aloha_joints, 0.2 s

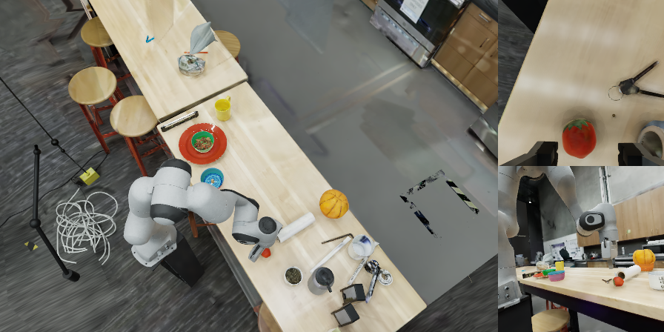R joints -60 16 2 -140 -2 155 -105, 261 -411 94, 0 0 -100, 100 6 0, 44. Camera -101 -624 1684, 35 29 -89, 64 -77 0
[-1.048, 0.278, 0.038, -2.437, -0.036, 2.712, -1.824, 0.57]

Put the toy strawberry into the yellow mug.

[-1.052, 0.288, 0.034, -2.419, -0.042, 2.703, -1.844, 0.57]
